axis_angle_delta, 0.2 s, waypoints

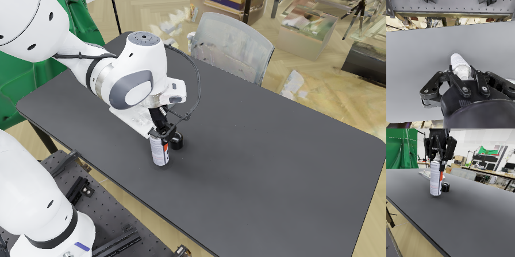R 356 -3 139, -3 0 -100, 0 100 0, 54. Camera 27 -434 828, 48 42 -77, 66 -76 0

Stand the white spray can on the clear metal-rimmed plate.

position: 2.8 2.8 6.1; rotation: -0.04 -0.99 0.09 1.3; gripper: 1.4
